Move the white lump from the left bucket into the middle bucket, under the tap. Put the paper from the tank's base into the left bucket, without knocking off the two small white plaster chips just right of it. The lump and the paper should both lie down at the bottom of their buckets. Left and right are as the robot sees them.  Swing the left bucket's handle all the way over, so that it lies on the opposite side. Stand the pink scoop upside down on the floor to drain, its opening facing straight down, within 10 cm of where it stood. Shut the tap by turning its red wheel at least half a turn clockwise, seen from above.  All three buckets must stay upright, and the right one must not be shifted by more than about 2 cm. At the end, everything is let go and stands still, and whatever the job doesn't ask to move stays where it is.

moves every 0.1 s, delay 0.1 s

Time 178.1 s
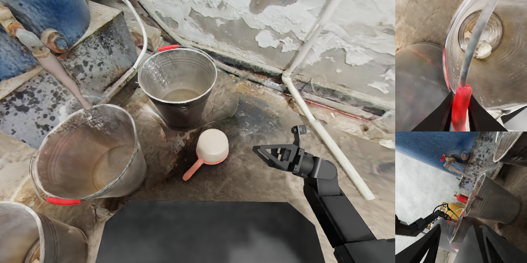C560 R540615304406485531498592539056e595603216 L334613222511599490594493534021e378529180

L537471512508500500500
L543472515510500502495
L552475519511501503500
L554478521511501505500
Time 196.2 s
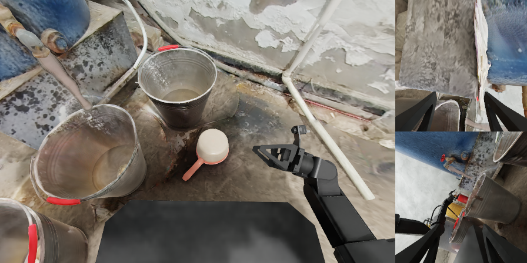C560 R540615304406485531498592539056e595603216 L333598309490534594513407535062e394587210

L476495506505496498500
L484495504503497499500
L492498502
L497498501
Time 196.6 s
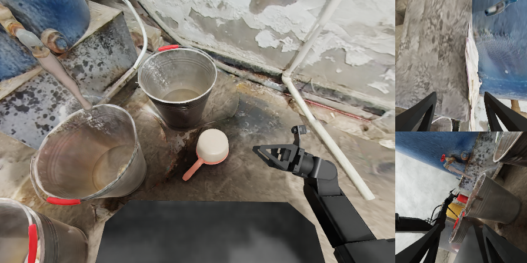C560 R540615304406485531498592539056e595603216 L327596311487530595511406531062e392585215

L498499501
L498498501
L498498501
L499498501
hold
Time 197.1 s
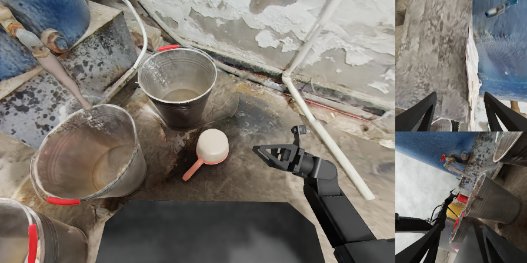C560 R540615304406485531498592539056e595603216 L326596311486529595510405531062e392585215

hold
hold
L499501504501501501500
L498502507
L496505515502501502500
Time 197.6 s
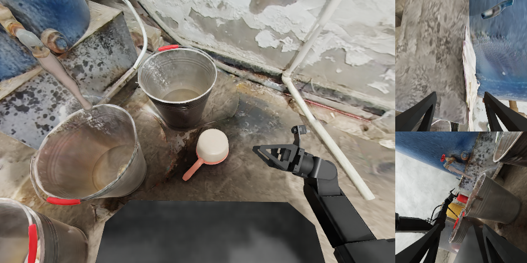C560 R540615304406485531498592539056e595603216 L325595312486527595512405529062e391585216

L497508523503502504500
L496511526502502503500
L496512525500501502500
L496511522
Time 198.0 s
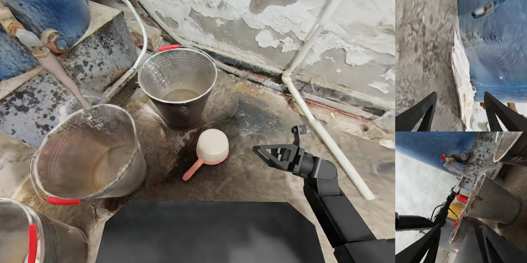C560 R540615304406485531498592539056e595603216 L324595321487519597517404522062e390584224

L498509520499501501500
L499507516
L499508512
L500507508
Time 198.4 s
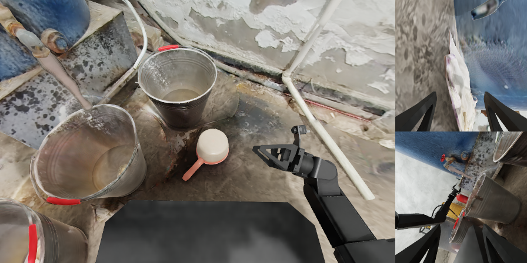C560 R540615304406485531498592539056e595603216 L322596329487518598518404520062e388582231

L500505506
L501505503
L502505501
L502505500498501501460
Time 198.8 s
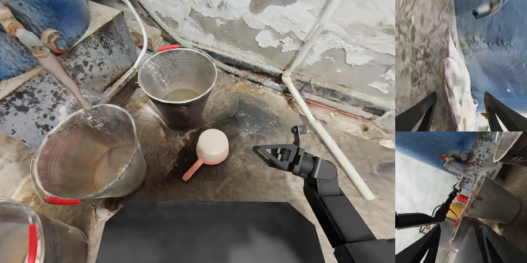C560 R540615304406485531498592539056e595603216 L322596331487518597517404520062e387581233

L502505500498501501460
L502506500497501501460
L502504500498501500475
L501503500499500500491
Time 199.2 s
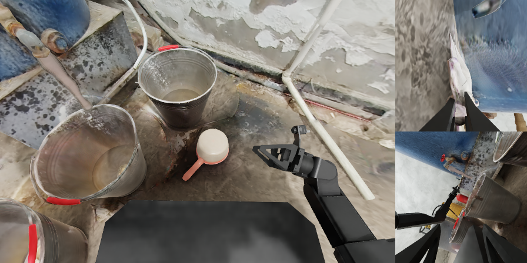C560 R540615304406485531498592539056e595603216 L322596331487519597519404521009e387581233

L502504500499500500493
L502504500499500500493
L501502500499500500493
hold
hold
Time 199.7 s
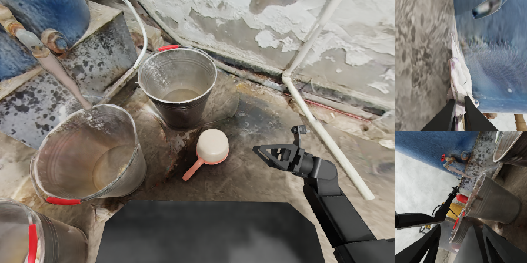C560 R540615304406485531498592539056e595603216 L322596331487519597519404522008e387581233

hold
L501502500
L501502500
L501502500
L501502500
L501502500
L501502500
L501503500
L500502500
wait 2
L500500499
L499498498
L497495496
L495493493
L492487486500501501493
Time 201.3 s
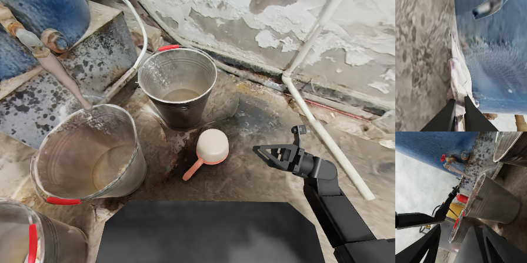C560 R540615304406485531498592539056e595603216 L322596331487520597518404523008e387580233

L490483480501502502493
L486475472501502503493
L485467469501503503493
L489455462500506507493
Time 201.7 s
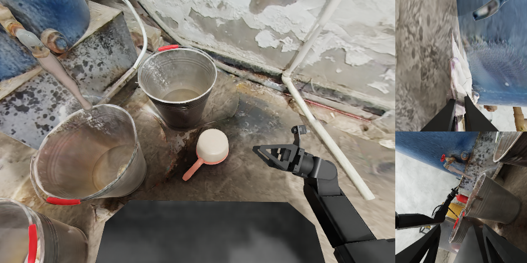C560 R540615304406485531498592539056e595603216 L321594323492524597520405525008e385579227

L494449457499508510493
L506457451495512513493
L517467450492515514493
L522490452489514513493
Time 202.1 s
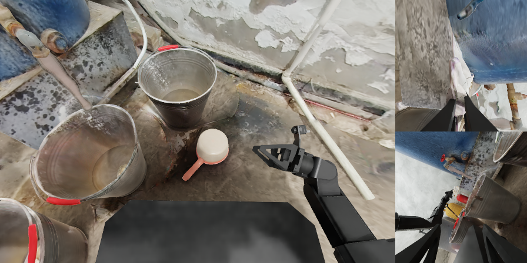C560 R540615304406485531498592539056e595603216 L322584305504534594534411531008e382573212

L524506457487512512493
L524522461487508509493
L524533461488506507493
L523536461489505506493
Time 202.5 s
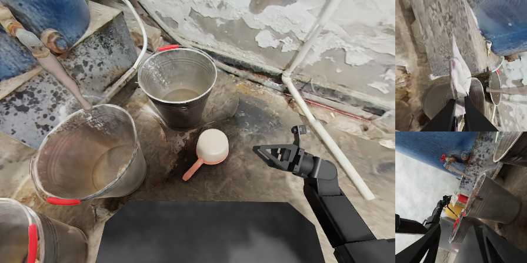C560 R540615304406485531498592539056e595603216 L333594286512556582553426542008e386570195

L520534463489505506493
L518528467491504506493
L517526471492503505493e511494475
L518526473493504504493e511494477
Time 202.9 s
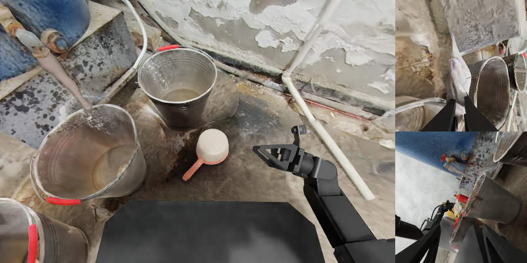C560 R540615304406485531498592539056e595603216 L340609271511568572560437550008e392571184

L519529471491505504493
L520530471493504504493
L522531470493505503493
L522533469492505503493
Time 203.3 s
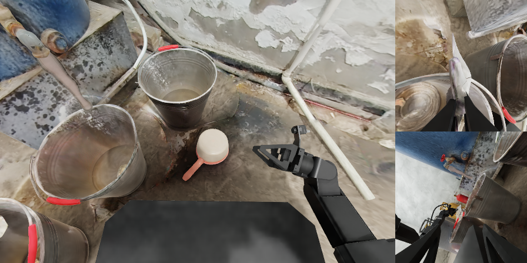C560 R540615304406485531498592539056e595603216 L346622259511577563566447553008e397570177

L522533470492506504493
L524534472492507503493
L524536473492508503493
L522543477493510503493
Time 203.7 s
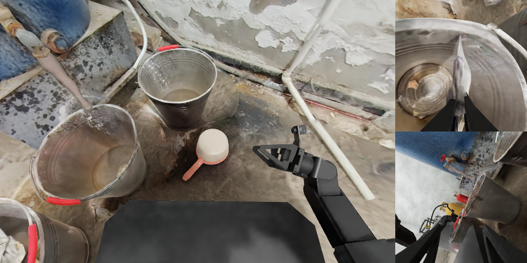C560 R540615304406485531498592539056e595603216 L357639246512586550576460551008e402571171

L520549478493512503493
L515557482492512502493
L512559492494512502493
L507550505497509501493
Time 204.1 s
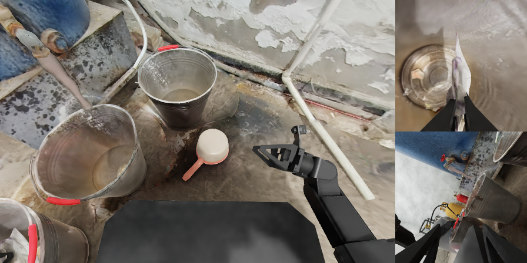C560 R540615304406485531498592539056e595603216 L365658237515591538587469539008e402572173

L502538509498506500493
L498525508498504500493
L499518507499502499493
L499514508500502500493
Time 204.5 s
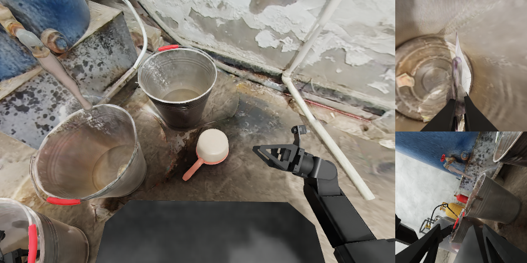C560 R540615304406485531498592539056e595603216 L369674238519593532590471531008e400578182

L499513509499502500493
L497512510
L494511510501501500493
L487510506
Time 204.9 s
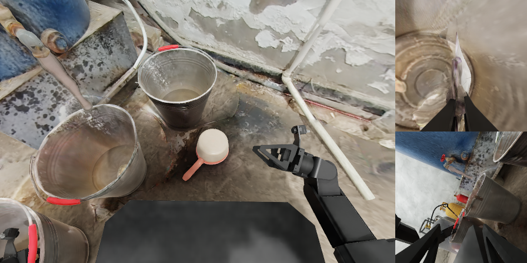C560 R540615304406485531498592539056e595603216 L372680238521593529591471528008e398580187

L482510503
L479511502500498502493
L481512501500498503493
L486513503500498503493
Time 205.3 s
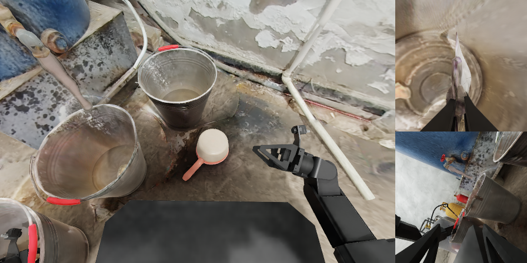C560 R540615304406485531498592539056e595603216 L368686238520593529592472527008e395582195

L489514502499498503493
L492510503499498502493
L494507501499498502493
L495503501
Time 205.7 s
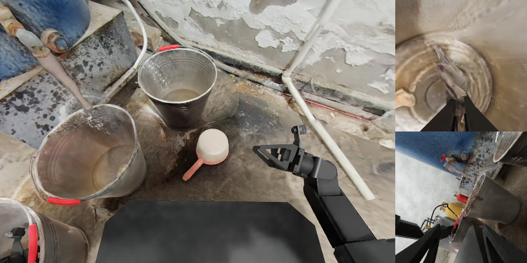C560 R540615304406485531498592539056e595603216 L366690238516594529593476527008e393583201

L496500502
L496499504
L497499504
L496499504
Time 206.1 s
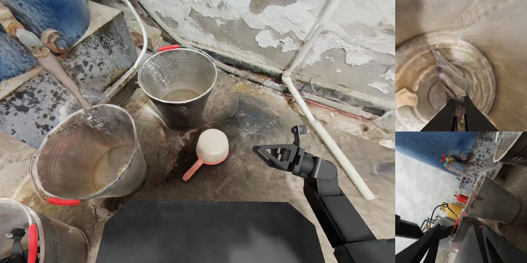C560 R540615304406485531498592539056e595603216 L365691238515595528593477528008e393583202

L497499504
L497499504
L498499504
L498499503
L498500503
L499500502
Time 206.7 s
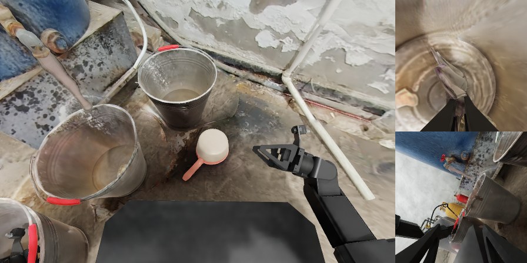C560 R540615304406485531498592539056e595603216 L365691238515595528593477528008e393583202

hold
hold
L500498501500500500540
L501497500500499499540
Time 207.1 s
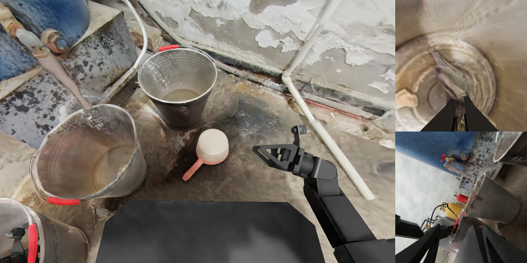C560 R540615304406485531498592539056e595603216 L365691238515595528593477528012e393583202

L501497502501499500533
L500498499500500500513
L502495496
L501492493
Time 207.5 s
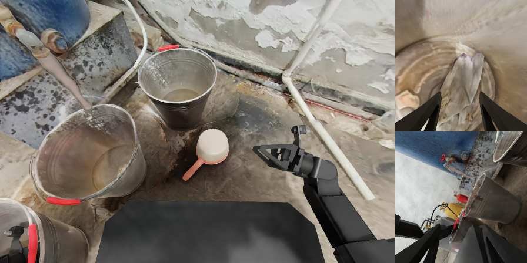C560 R540615304406485531498592539056e595603216 L364690239515595528593477530049e393583201

L500481492501501501500
L500472492
L500454492502504501500
L499441495504505502500
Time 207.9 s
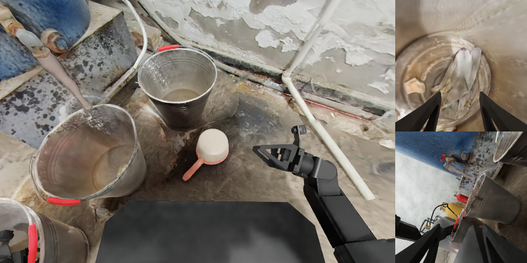C560 R540615304406485531498592539056e595603216 L363681236515595527592476531050e395579191

L499430499505507503500
L502426501504507503500
L502423502504507503500
L503423501505506503500
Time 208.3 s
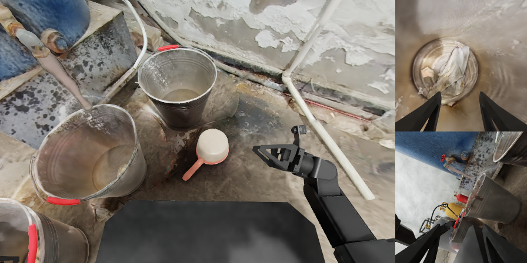C560 R540615304406485531498592539056e595603216 L362655234515594530594477525050e396566174

L502429499503505503500
L503434498502505502500
L503447498501504502500
L501456497500503502500
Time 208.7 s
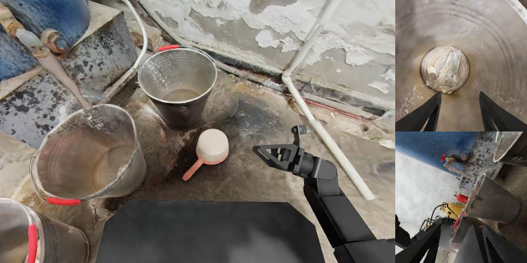C560 R540615304406485531498592539056e595603216 L362628233515593533595478520050e397552163

L503470499
L502481498
L503490500
L502495499
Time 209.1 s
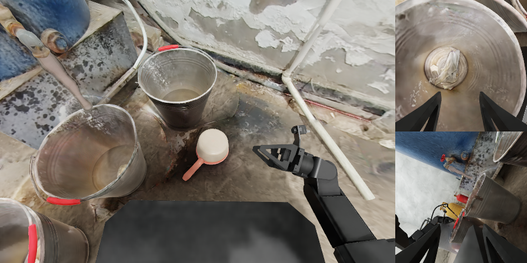C560 R540615304406485531498592539056e595603216 L362619233514593534596478519050e398545160

L503497499
L502497499
L502497499
L502497499
L502498500
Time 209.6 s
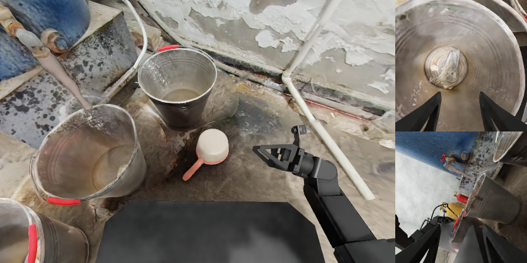C560 R540615304406485531498592539056e595603216 L362618232514593533596479519050e398545160

L501499501
L501499500
hold
hold
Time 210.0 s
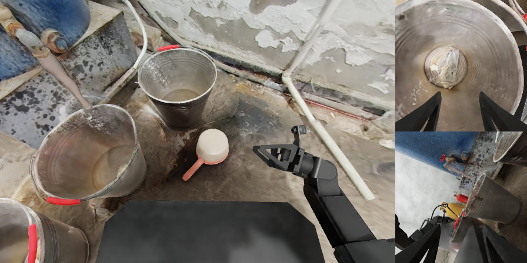C560 R540615304406485531498592539056e595603216 L363617232514593533596479518050e398544159

hold
hold
hold
hold
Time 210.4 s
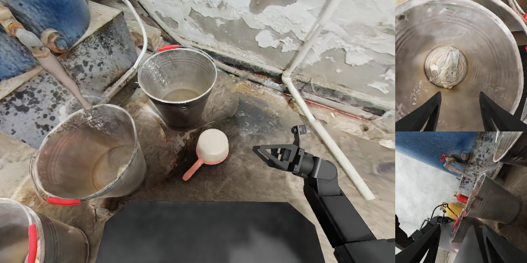C560 R540615304406485531498592539056e595603216 L363617232514593533596479518050e398544159

hold
hold
hold
hold
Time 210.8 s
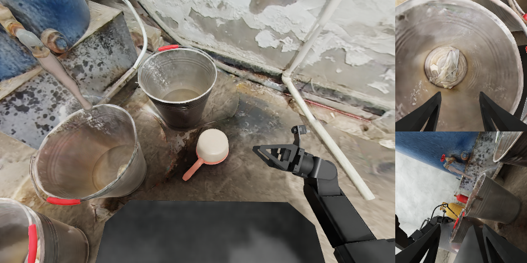C560 R540615304406485531498592539056e595603216 L363617232514593533596479518050e398544159

hold
hold
hold
hold
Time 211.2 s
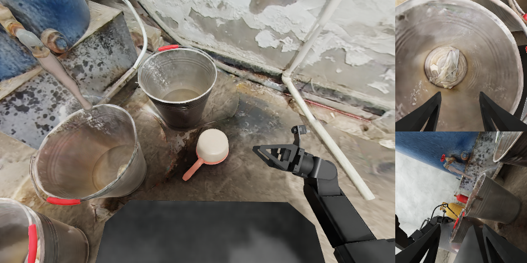C560 R540615304406485531498592539056e595603216 L363617232514593533596479518050e398544159

done
